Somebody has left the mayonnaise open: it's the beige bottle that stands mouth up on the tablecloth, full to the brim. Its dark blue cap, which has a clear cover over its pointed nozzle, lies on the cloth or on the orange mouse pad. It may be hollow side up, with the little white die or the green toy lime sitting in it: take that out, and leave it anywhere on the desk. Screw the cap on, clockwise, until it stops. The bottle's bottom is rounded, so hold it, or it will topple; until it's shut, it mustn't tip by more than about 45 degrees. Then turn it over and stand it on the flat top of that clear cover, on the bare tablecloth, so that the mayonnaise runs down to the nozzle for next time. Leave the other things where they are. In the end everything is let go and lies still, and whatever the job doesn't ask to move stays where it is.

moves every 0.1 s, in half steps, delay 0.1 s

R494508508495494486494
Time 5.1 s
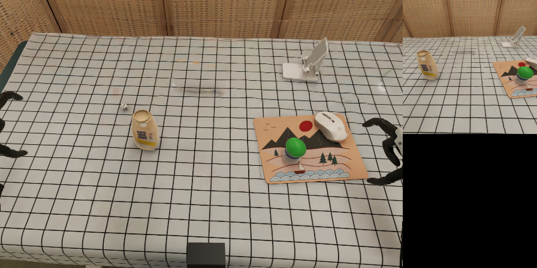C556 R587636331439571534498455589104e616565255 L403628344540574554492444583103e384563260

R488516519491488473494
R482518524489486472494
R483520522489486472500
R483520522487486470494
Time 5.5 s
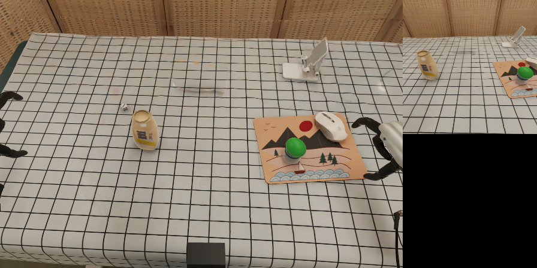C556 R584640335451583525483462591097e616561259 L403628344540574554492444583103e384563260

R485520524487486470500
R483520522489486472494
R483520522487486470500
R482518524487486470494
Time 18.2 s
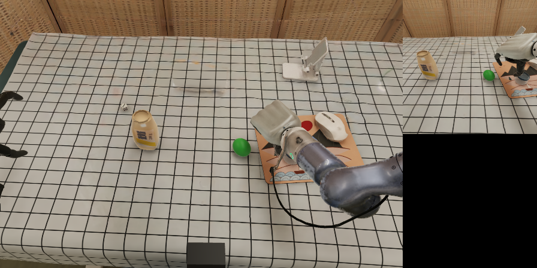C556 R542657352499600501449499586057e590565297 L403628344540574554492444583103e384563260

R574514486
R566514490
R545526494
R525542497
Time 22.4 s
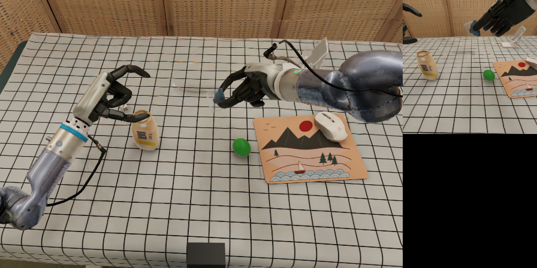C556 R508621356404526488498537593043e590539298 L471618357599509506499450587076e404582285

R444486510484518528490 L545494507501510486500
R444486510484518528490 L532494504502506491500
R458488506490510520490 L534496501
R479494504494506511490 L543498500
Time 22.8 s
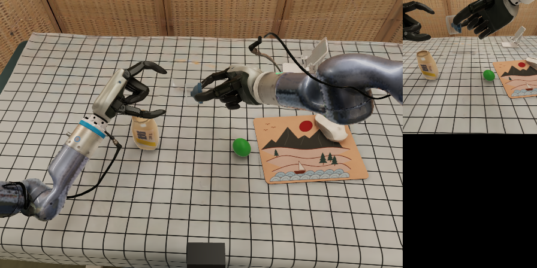C556 R497618358400506497500547588043e587545300 L479617358600500500500450587076e411587288

R491496506495504506490 L541498499
R490498503496504505490 L532498501
R492496504 L524500501
R493498502499502504490 L523500500
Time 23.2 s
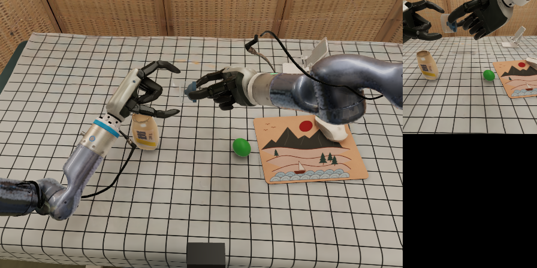C556 R495618358400502500501550587043e586546301 L486617358600500500500450586076e413588289

R493498502 L516500499
L513498500
R500498503 L514500501
L517500501
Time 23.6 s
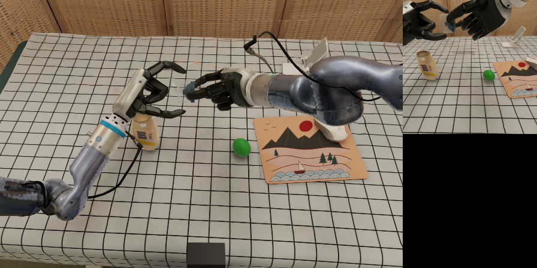C556 R494618358400500500500550587043e586547301 L488617358600500500500450586076e415589289

L518500499
L510498500
L506498499500502500460
L502500501500500500460
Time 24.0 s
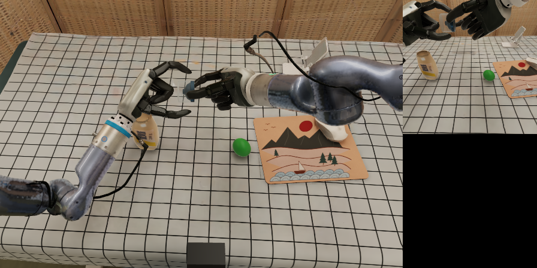C556 R494617358400500501500550587043e586547301 L491617358600500499500450586063e416589290

L502500501500500500460
L500500500500500500462
L500500500500500500462
L500500500500500500462
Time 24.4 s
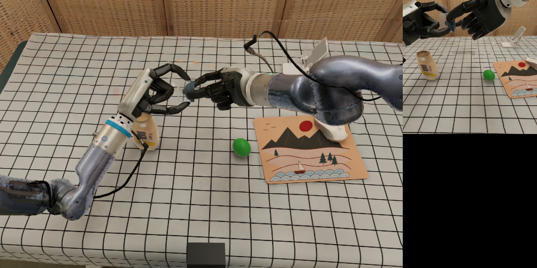C556 R494617358400500500500550587043e586547301 L491617358600499499500450586044e416589290

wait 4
R500500500500500500527
R500500500500500500527
R500500500500500500521
R500500500500500500506
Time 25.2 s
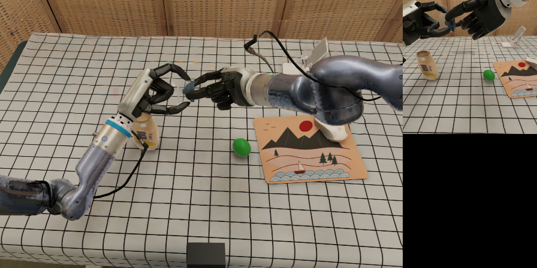C556 R494617358400500501500550587055e586547301 L491617358600499499500450586044e416589290

hold
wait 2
R526500499
R553500500
R552510502504500495505 L474504505499500512490
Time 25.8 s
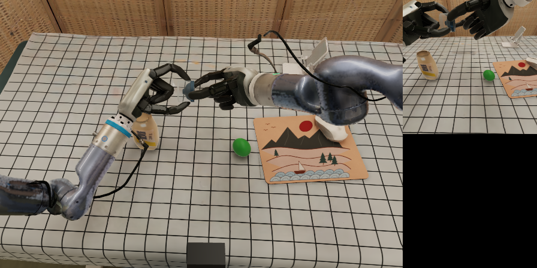C556 R497617359400499501500550587057e588548300 L491617358600499499500450586044e415588290

R532518497507500490505 L447506510497498523490
R490536493515498484509 L438508518496496532490
R462550494521498479508 L451510518493498535490
R462534491514498488505 L472506511496500522490
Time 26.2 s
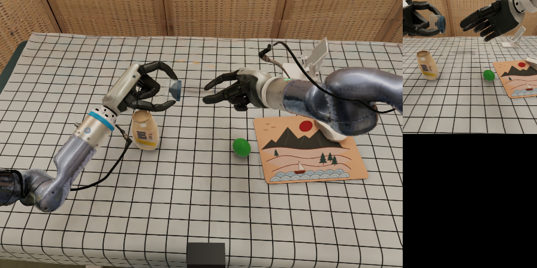C556 R501622360400509502505542591061e590551299 L483619360599517500508452587044e407580291

R463536492514498488508 L476504512499498522490
R458548499520500480508 L472508511497498530490
R462538491514500485505 L473502512496498522490
R463538492514500485507 L473504512496498522490
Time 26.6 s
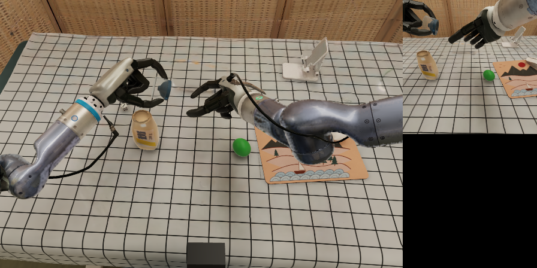C556 R493630359402519503509530595067e580562303 L477620363594535501515456589044e402569292

R462550501521500479508 L469510514496500532490
R463540492514498485505 L473502512497498523490
R476546492511498488505 L476502512497498520490
R489562502516500485505 L473508512495498526490
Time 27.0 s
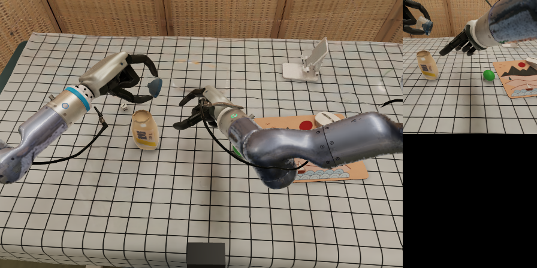C556 R487638359404529506512518598071e569570304 L471621365586551501522461590044e399559293

R488560493512498487500 L472502514496498525490
R489548492508498489500 L472504511495498526490
R497544498510500490500 L464508515495498534490
R498530496505500494500 L460508520495498536490
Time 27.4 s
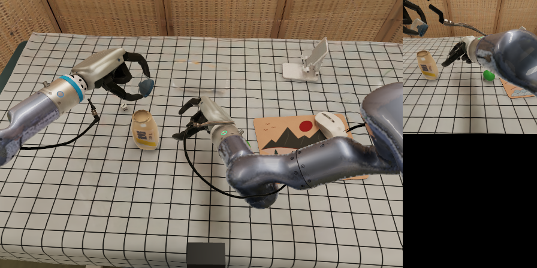C556 R485649359407536509513508599072e563578302 L465623368574568501528469591044e399550294

R498512493 L460508520497498538490
L462508517495498536490
L466506515493496532490
L477502510496498522490
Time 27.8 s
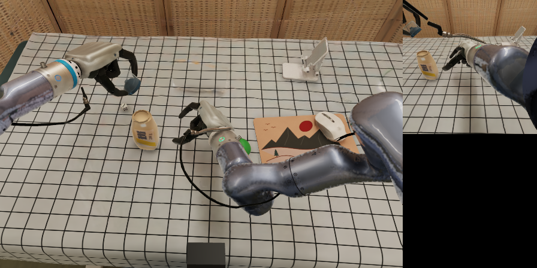C556 R485651358408538509513507599072e561581301 L457625372552585499534480592044e402539296

L485506506496498522490
L485512506497498528490
Re492490507 L494508505495498519490
Re492490507 L499508502497498518490
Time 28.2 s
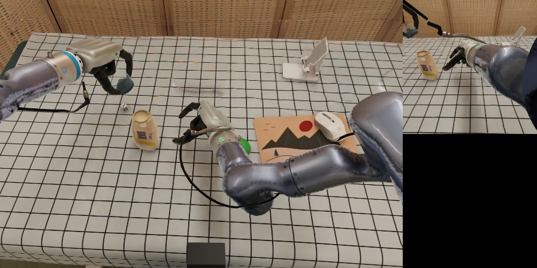C556 R485651358408538510513507599072e560581301 L453627373536593498536488593044e408533300

L498512499496498522490
L504512501496498522490
L504508501499498514490
L505508496499498512490
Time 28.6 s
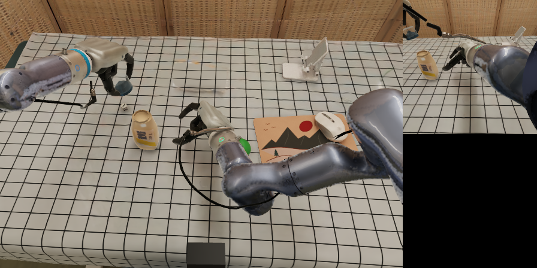C556 R485651358408538509513507599072e560580302 L452629374521598496536496593044e416528304

L501512498498498516490
L506506499497498510490
L504502498
hold
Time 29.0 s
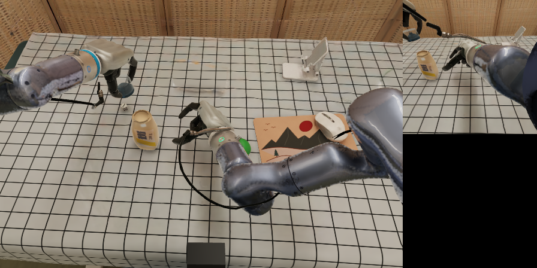C556 R485651358408538509513507599072e559580302 L453630374514599495535500594044e422527306

hold
hold
R470508503
R445514506
R447512500
